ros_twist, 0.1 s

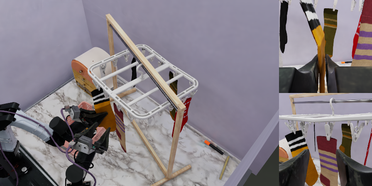R 258 -137 475, 86 29 43, 32 -95 0, 49. L 373 -10 339, 88 -22 42, -32 -93 16, 11. Camera -86 -638 1371, 48 43 -76, 67 -74 0

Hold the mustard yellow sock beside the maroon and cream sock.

right_twist: {linear: {x: 0.000, y: 0.000, z: 0.000}, angular: {x: 0.00, y: 0.00, z: 0.00}}
right_gripper: {position: 0.050}
left_twist: {linear: {x: -0.030, y: -0.104, z: -0.025}, angular: {x: -0.14, y: 0.06, z: -0.11}}
left_gripper: {position: 0.000}
